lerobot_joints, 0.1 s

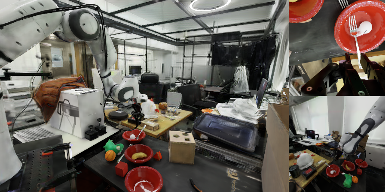R joints 15 49 3 -104 5 170 4, 669 216 175, 26 15 -95, -14 98 11, 26. Camera 164 -563 564, 57 80 -21, 82 -58 1
{"j1.pos": 14.8, "j2.pos": 48.6, "j3.pos": 2.8, "j4.pos": -104.1, "j5.pos": 4.6, "j6.pos": 170.5, "j7.pos": 3.9, "grip.pos": 29}

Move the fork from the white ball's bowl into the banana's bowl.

{"j1.pos": 19.7, "j2.pos": 50.7, "j3.pos": -0.9, "j4.pos": -98.5, "j5.pos": 2.2, "j6.pos": 167.3, "j7.pos": 4.8, "grip.pos": 30}
